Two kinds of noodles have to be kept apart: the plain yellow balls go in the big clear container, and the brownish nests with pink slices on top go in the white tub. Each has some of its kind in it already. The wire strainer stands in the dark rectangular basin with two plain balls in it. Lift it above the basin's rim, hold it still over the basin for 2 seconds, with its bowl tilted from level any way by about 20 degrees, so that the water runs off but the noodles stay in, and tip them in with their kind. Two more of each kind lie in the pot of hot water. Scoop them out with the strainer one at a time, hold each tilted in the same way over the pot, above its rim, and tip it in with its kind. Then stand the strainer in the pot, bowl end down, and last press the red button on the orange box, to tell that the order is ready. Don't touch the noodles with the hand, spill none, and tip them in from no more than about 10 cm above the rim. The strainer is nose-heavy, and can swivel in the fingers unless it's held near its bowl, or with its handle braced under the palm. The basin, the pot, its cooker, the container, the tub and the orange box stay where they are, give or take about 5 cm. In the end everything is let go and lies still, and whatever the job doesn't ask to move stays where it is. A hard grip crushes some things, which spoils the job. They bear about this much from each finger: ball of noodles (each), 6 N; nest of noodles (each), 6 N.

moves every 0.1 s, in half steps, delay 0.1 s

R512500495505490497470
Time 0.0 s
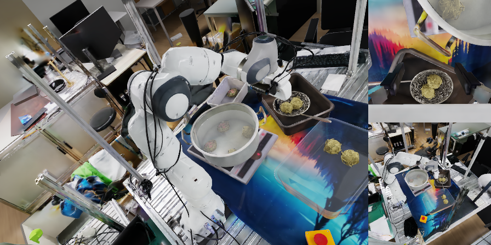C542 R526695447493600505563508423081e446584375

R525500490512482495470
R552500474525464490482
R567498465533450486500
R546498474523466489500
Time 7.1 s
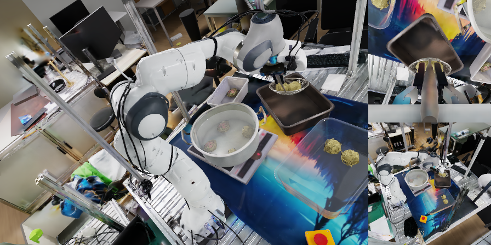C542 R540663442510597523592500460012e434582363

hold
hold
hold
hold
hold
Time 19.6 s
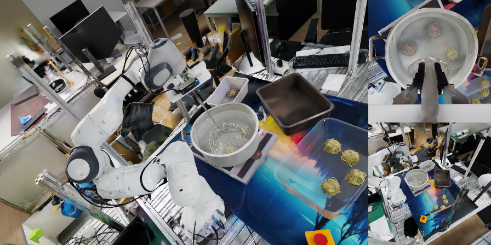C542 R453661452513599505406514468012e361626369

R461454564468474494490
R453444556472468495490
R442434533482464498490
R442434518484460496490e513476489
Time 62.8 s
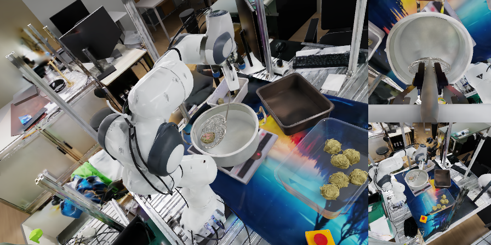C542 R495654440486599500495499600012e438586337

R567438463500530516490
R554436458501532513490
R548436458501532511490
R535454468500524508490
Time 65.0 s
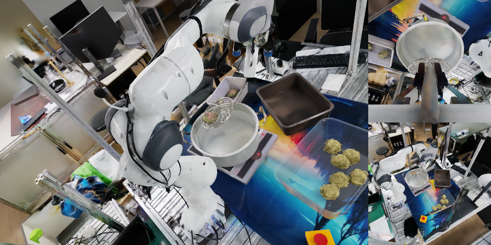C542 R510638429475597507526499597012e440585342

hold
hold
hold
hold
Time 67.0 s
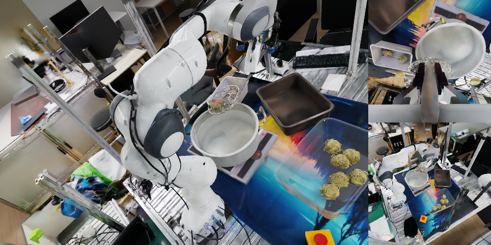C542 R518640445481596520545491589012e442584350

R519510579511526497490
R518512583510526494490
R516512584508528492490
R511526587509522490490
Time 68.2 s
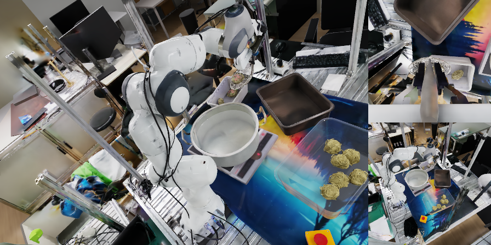C542 R521662493518592534562463569012e443584375

R420480507497502462490
R420486505497502462490
R419488509495500462490
R417490510495500462490
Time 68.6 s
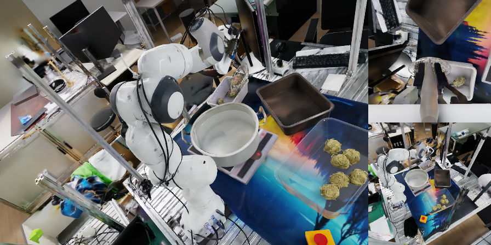C542 R504659495541586531550451571012e438582368

R415490510498502460490
R413496509498502460490
R415500510497500462490
R419502511497500464490
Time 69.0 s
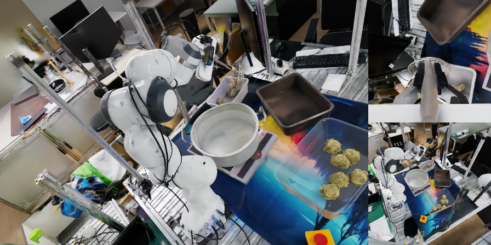C542 R486659497562573528536442573012e434582367

R423504511497500464490
R444504509499500473490
R463504509501500482490
R491496504500500492490
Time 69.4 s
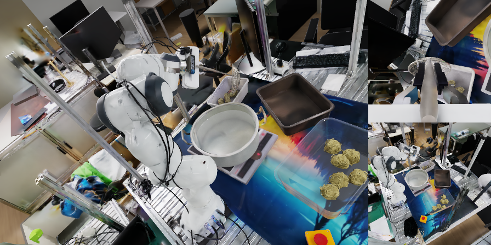C542 R474661499575561526525438574012e431582370

R498494501
R498496501
R498496501
hold
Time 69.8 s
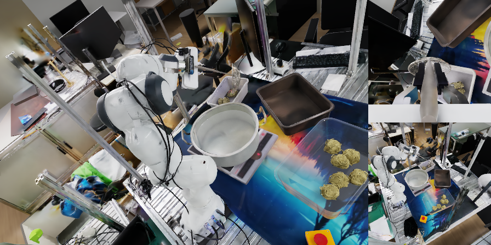C542 R474661499576560526525438574012e431582371

hold
hold
hold
hold
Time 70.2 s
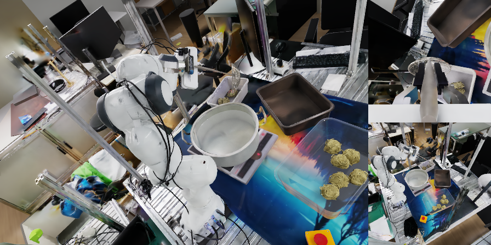C542 R473660499576560526524437574012e431582369

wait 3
R505484495501500504490
R512468493502500509490
R526434480501498521490
R536414472501498527490
R538406446500498533490
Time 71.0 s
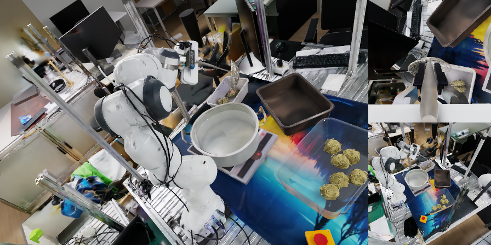C542 R478649495568568527531439573012e430582361

R535412426499498535490
R530426406498496541490
R529428400500496541490
R527458393500496541490
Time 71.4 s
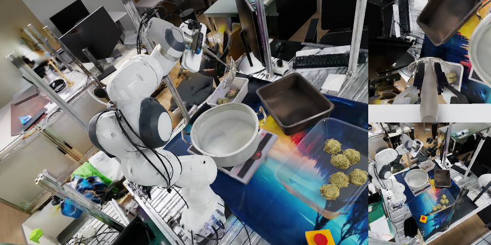C542 R486631477548583528546450573012e431585342

R524482388500496539490
R521516384500496539490
R519530377500496539490
R516542378500496539490
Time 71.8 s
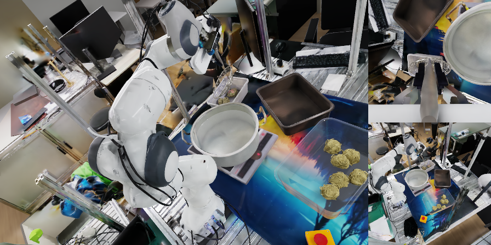C542 R491632452522594527557465574012e433592324

R516544380500496539490
R516548387501496537490
R515554390499498537490
R517574418500498533490
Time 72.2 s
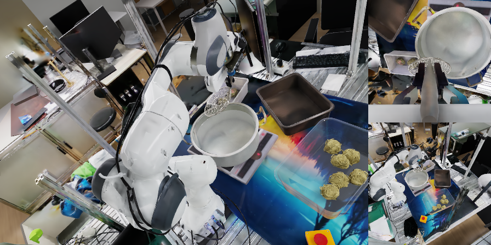C542 R494642427496596526564482575012e434601311

R518590438500498531490
R520604462501498527490
R520606470500498525490
R521600481503500519490
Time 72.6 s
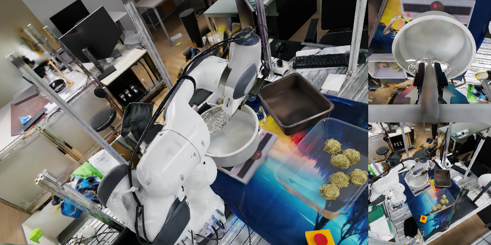C542 R497663416475594525565497576012e435604307

R518594486506500516490
R512584493511500513490
R510582494511500513490
R510572501510500511490
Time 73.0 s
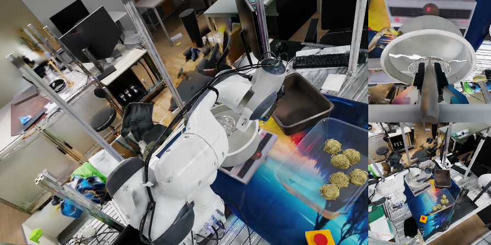C542 R500681413465589530565500576012e440604307

R510568501510500511490
R510550502508500508490
R506538501507500506490e515492512
R505524503505500503490e509492513
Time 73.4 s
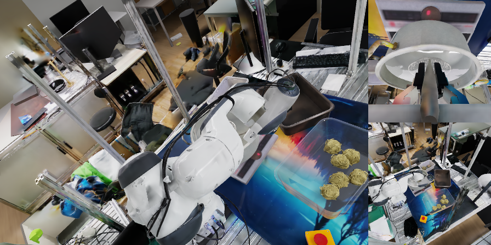C542 R501693412460585533564500576012e444604308

R503520503
R503514503
R503508503503502503490
R503504503502502500529
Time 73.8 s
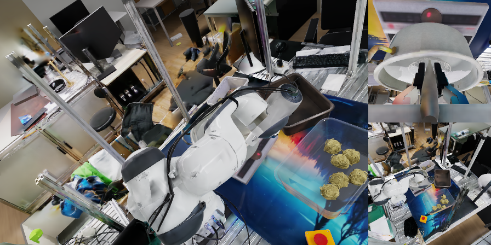C542 R501696412459584535565500576012e446603310

R503502503502502500529
R503498503502500500522
hold
hold
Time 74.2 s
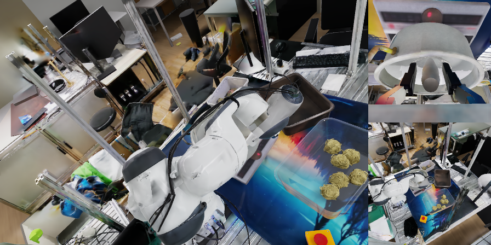C542 R501696412459584535565500576040e446603310

hold
hold
hold
hold
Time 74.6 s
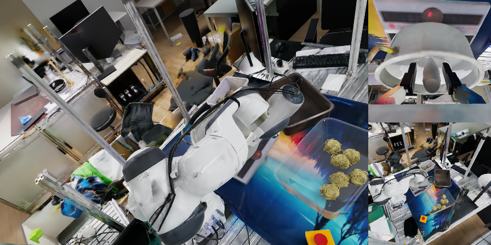C542 R501696412459584536565500576040e446603310

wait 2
R500484498
R500468498
R499428496
R498402491
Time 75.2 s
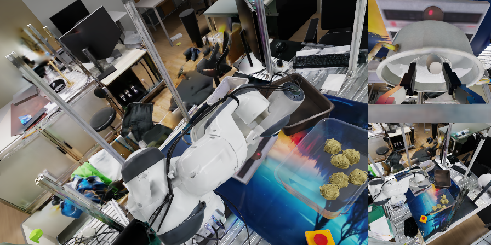C542 R502690413459584536565499576040e444603309

R500388484498502500500
R501396480
R508440452493506496460
R516476428487510493460
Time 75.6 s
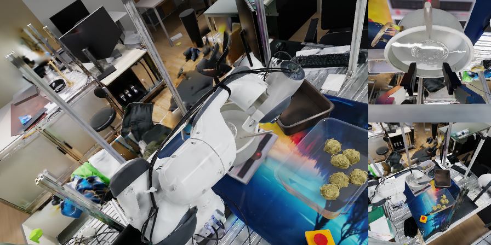C542 R503670409460585535566500575026e437605306

R525520393485514488475
R525534383483516485495
R527546377481516485500
R528544381483516485500
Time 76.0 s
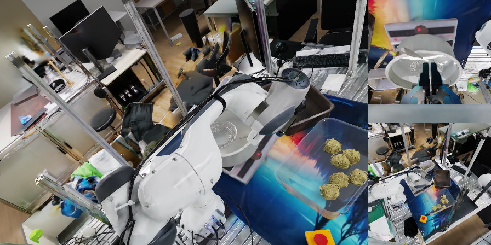C542 R509676385472592528574503567000e425607304

R532542382483516485500
R532544382483516485500
R530544382481516485500e452496519
R531544384481516485500e459490523
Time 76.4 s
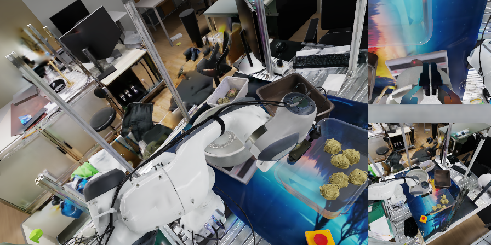C542 R516684361484597519582503557000e415608306

R531550386483514487500
R529554392485514488500
R529566402488510489500
R525572409490508491500
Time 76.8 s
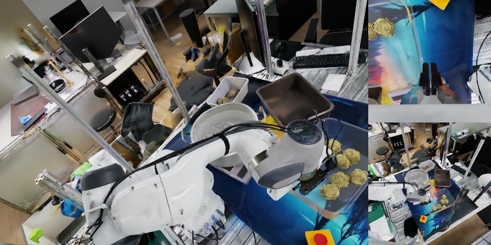C542 R522695338494599509588501548000e411606309

R523580417491508494500
R527580418491506494500
R527576424491506494500
R525574424493506494500
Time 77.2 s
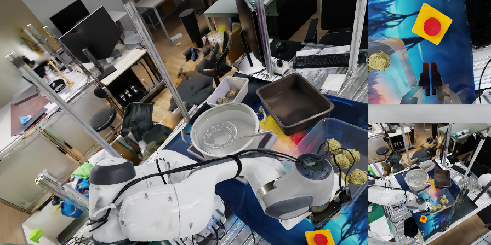C542 R526711321498600503590500544000e416604309

R518554445495504495500
R513538464497502497500e529496499
R507514487e516494504
R503504497
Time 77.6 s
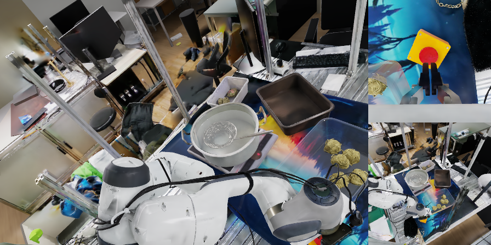C542 R529720313500600500591500542000e422604308

hold
hold
hold
hold
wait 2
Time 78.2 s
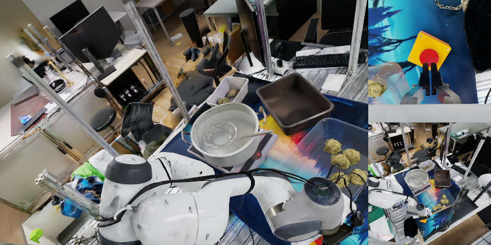C542 R529719313500600501591499542000e423603309

hold
hold
R500510500
R498522500
R500534500
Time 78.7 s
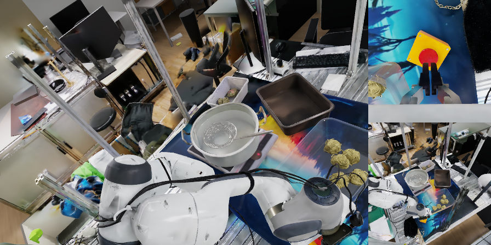C542 R529721313500600501591500542000e423603308

R504536501
R504530499
R505522497
R503514497
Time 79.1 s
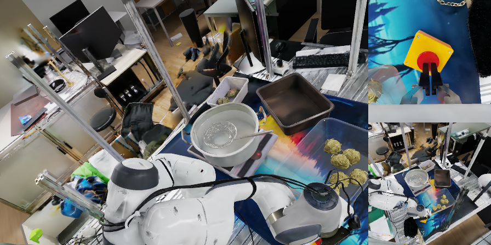C542 R529727313500600501591499542000e426604307

R503512497
R502510499
R502508499
R502506499
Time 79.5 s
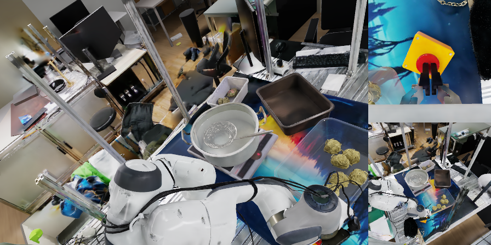C542 R529729313500600501591499542000e427605306

R502506499
R503508497
R503506497
R502506499
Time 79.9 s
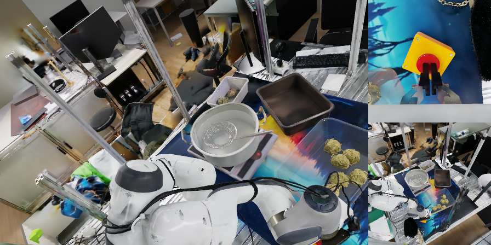C542 R529729313500600501591499542000e428605306

R500506498
R500506498
R500506498
R500506498
R500506498
R500506498
R500506498
R500506498
R500506498
R500506498
R500506498
R500506498
R500490498
R500476498
R499438498500500500540
